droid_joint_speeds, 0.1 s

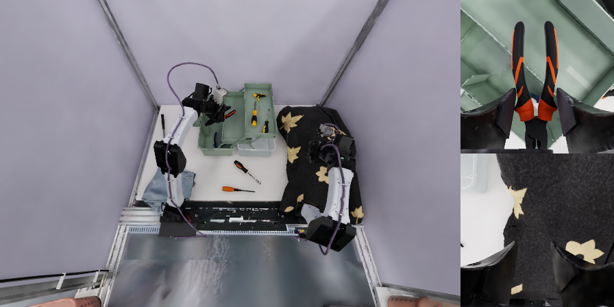R joints -21 57 58 -50 -18 -18, 252 -355 209, 70 6 -71, 8 -100 -1, 49. L joints -16 117 118 -49 23 22, 483 107 231, 49 -56 -68, -74 -67 2, 57. Camera -177 29 982, 49 2 -87, 1 -100 -2

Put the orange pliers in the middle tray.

[0.00, 0.00, 0.00, 0.00, 0.00, 0.00, 0.42, -0.20, 0.13, -0.06, 0.43, -0.66, -1.03, 0.81]
